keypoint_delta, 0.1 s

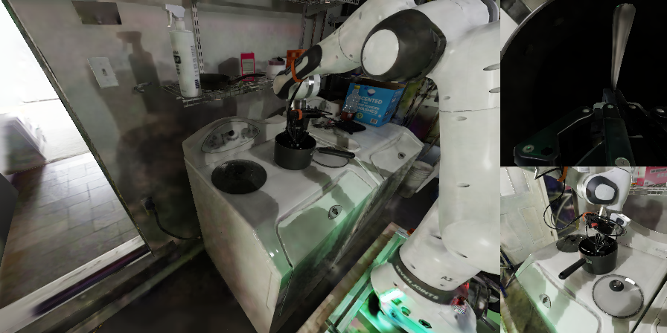R 213 430 750, 3 95 -31, -100 0 -9, 5. Camera 493, 0 58 82, 100 -1 0

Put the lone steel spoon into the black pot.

R499499500496501499505501500
